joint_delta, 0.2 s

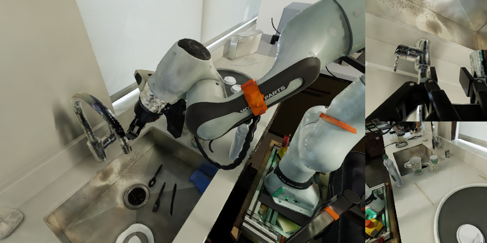R joints 5 -14 30 -137 -2 160 11, 499 339 414, 52 24 -82, -43 90 -1, 36. Camera 138 558 824, 42 -59 -68, -81 -58 0

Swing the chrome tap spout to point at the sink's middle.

R499510504517494490510499
